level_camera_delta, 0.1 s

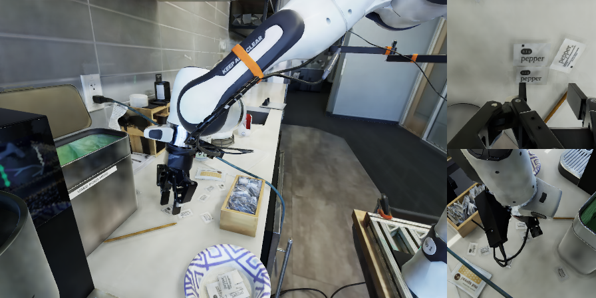R -118 369 457, -16 97 -19, 73 -1 -69, 50. Camera 400, 2 40 92, 100 -6 0

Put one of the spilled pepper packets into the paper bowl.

R487517507501500501501
